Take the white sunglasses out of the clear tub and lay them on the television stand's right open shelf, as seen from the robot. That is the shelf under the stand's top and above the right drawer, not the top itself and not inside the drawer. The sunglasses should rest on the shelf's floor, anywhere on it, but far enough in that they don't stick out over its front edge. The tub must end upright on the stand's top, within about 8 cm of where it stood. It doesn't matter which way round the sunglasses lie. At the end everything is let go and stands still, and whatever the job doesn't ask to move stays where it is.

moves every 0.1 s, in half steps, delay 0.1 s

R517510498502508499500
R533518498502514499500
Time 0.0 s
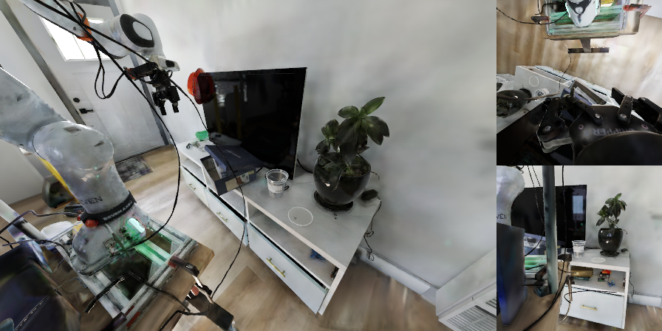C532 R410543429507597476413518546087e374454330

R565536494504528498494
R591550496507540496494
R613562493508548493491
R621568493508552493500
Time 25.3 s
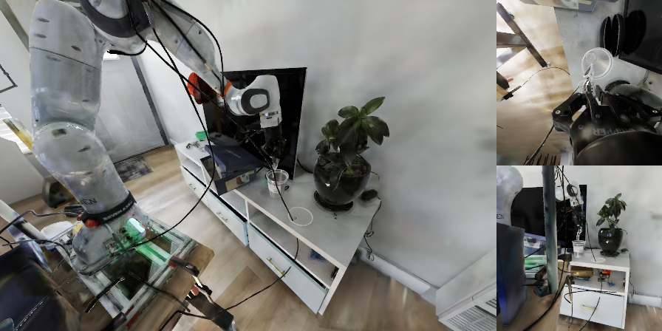C532 R525599406510599490582497557018e424472375

R418500380539464497490
R419498385540462494490
R422506387539464492490
R429516386537464489490
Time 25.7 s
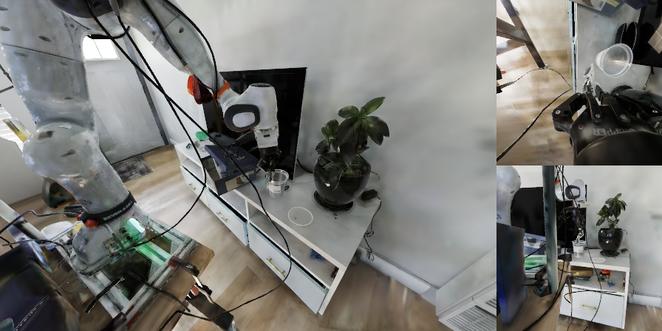C532 R516602387508599509572488568018e422465362

R443532397533468486490
R460528424526476486490
R468542429524478485490
R481530453516484487490
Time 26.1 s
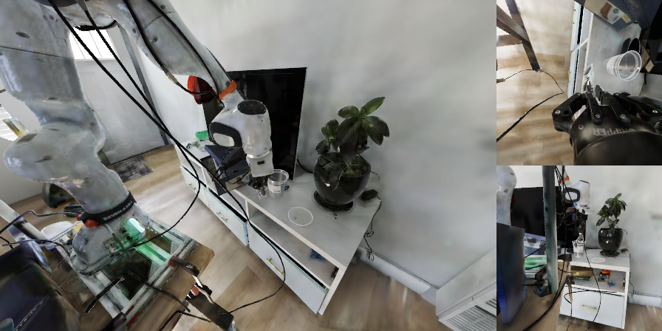C532 R508608372508596527562474574018e422463353

R486560453519486485490
R493554467514490488490
R493584458520488487490
R499614457524488485490
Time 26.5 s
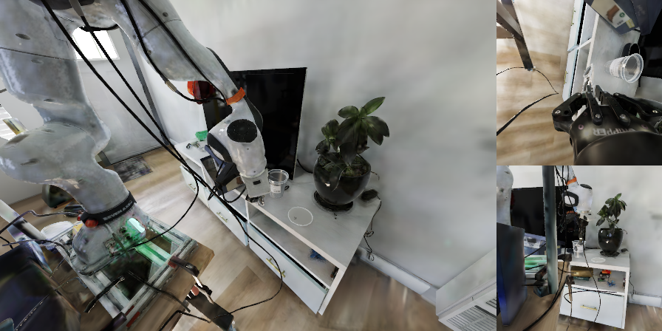C532 R504614366511593536556464575018e426465350

R508638457529490482490
R516658455531492481490
R522670456531494481490
R524674461531494481490
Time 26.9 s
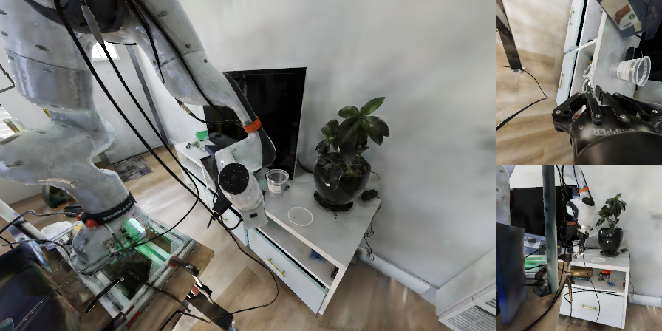C532 R502631361514585550549450571018e439475345

R525676463529494482490
R527676469530494479490
R529676475530496476490
R534674495535496472490
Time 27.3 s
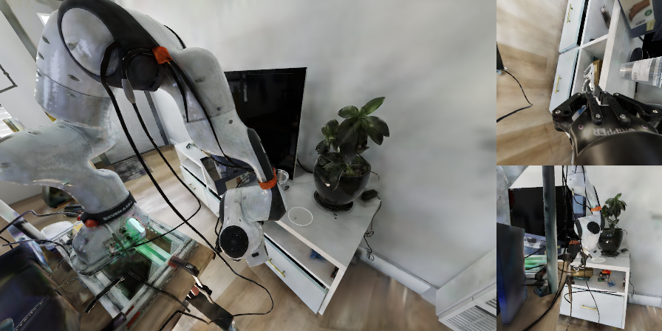C532 R501654356517575564543436564018e455496335

R536672512537498468490
R543662540540498464490
R547652561541500462490
R554632578537502464490
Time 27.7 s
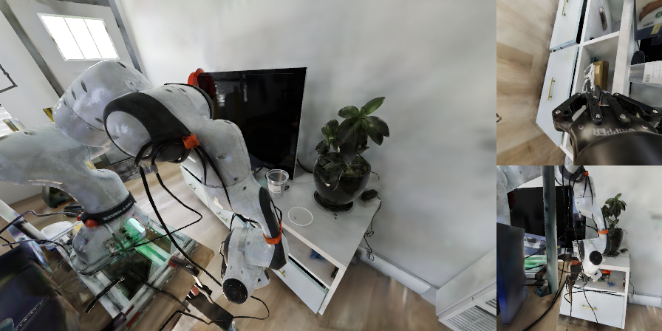C532 R503673358521561576534422553018e462519326

R561614585532502467490
R567588584522504474490
R569566581514506481490
R573544579507506484490
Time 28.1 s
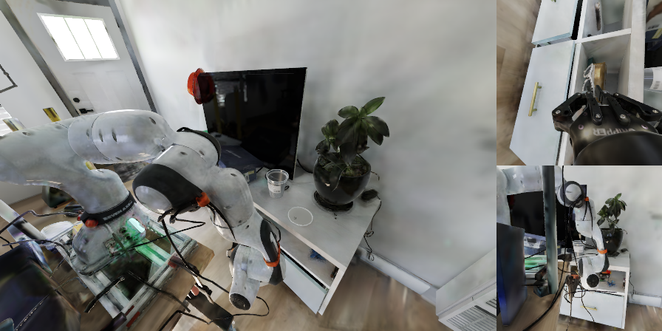C532 R507690373526542587521410537018e462547323

R572530577503506489490
R570524578500506491490
R566526578498506496490
R562530571495508498490
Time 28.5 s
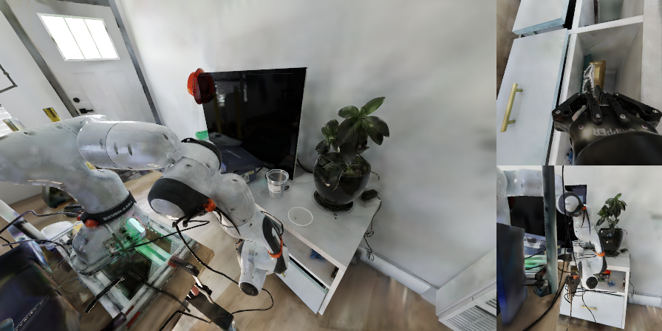C532 R515693386527536589515407533018e461555328

R555532563494508501490
R544536538494510501490
R533536514496510500490
R525532495496512500490e492530518
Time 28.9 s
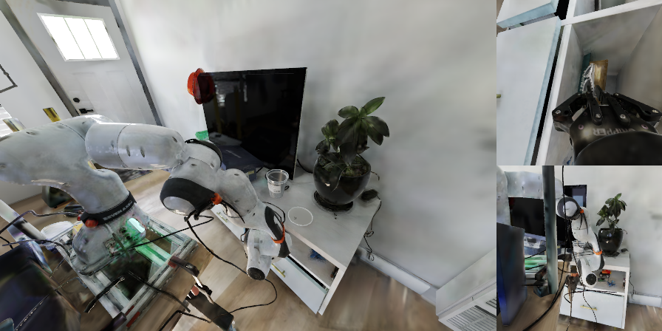C532 R520694396526537589515407534018e461559334

R522526486496512502490e492522511
R519520485496510502490
R517514489497508499490
R515512490497508499490
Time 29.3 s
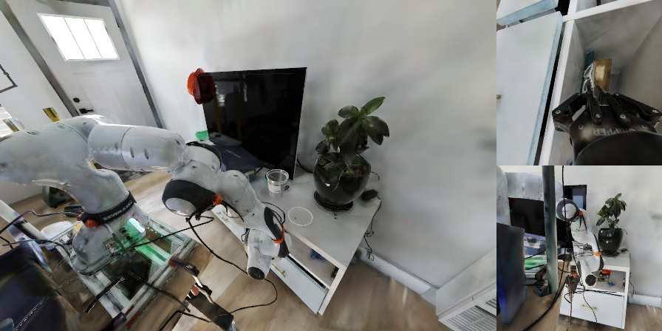C532 R521697397528537589516407534018e460562336

R513512491498506501490
R509510491
R508508493
R505504497
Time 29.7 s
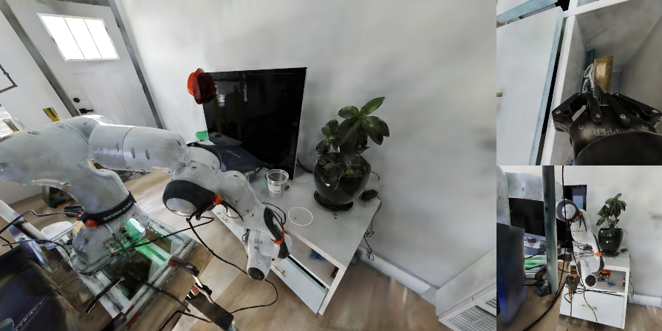C532 R523698396530537588516407534018e460562336

hold
hold
hold
hold
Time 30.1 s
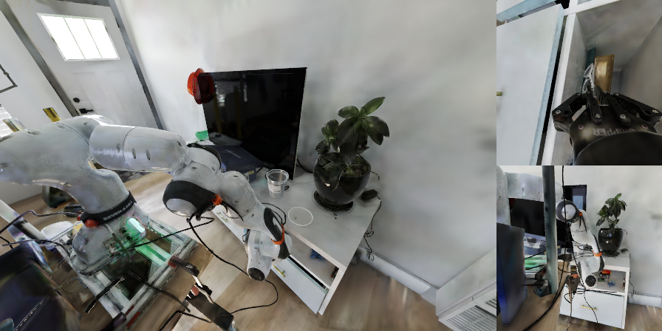C532 R523698396530538588517407534018e460563337

R499504498
R499506498
R499506498497500499515
R497506499497500499515
R497504499497500499515
R498504501499500498508
